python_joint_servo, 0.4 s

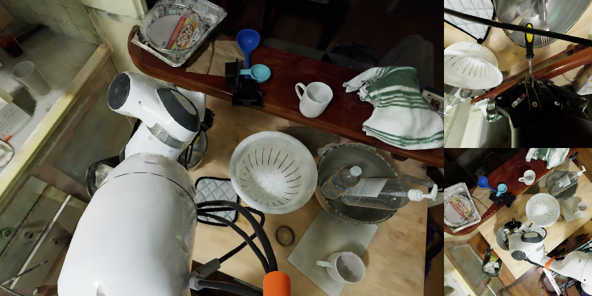R joints 31 1 4 -127 -49 140 99, 541 286 238, 55 -19 -82, 46 88 10, 7. Camera 194 41 897, 37 21 -90, 51 -86 0
arm.servo_j([0.540, 0.020, 0.072, -2.214, -0.850, 2.446, 1.725])
arm.gripper.move(0.007)

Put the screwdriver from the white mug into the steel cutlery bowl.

arm.servo_j([0.540, 0.099, 0.069, -2.202, -0.915, 2.499, 1.834])
arm.gripper.move(0.000)
